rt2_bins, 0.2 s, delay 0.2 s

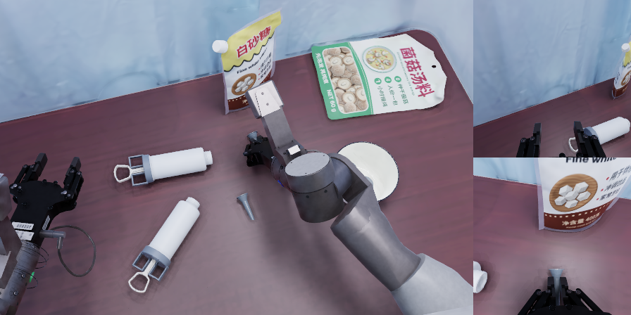R 508 -64 17, 70 12 -71, 17 -99 0, 7. L 463 261 193, 89 -37 -26, -39 -92 0, 44. Camera 105 85 846, 42 -11 -90, -26 -97 0

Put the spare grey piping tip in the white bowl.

0 116 114 151 127 127 112 255 128 128 128 128 128 128 91
